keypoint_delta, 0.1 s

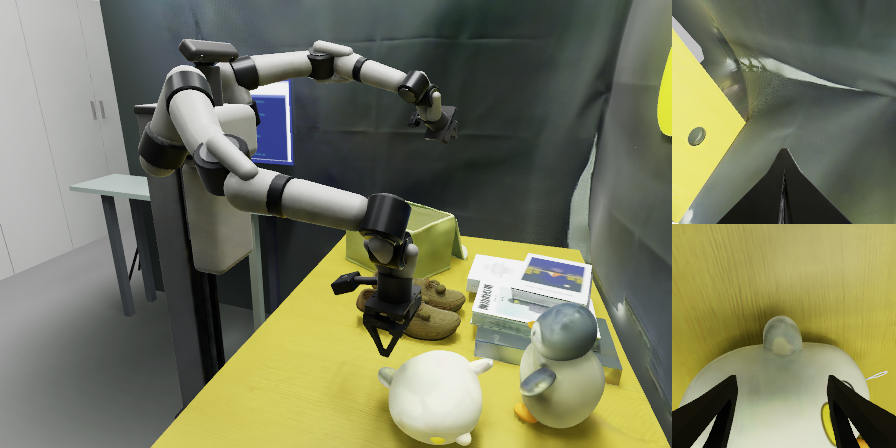R 96 440 615, 0 100 1, 47 -1 88, 57. L 351 185 1271, 65 51 56, 38 -86 33, 0. Base. Camera 567, 0 34 94, 100 0 0

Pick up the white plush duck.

R500511505498500496503501504 L500500500500500501500500500 B500500500
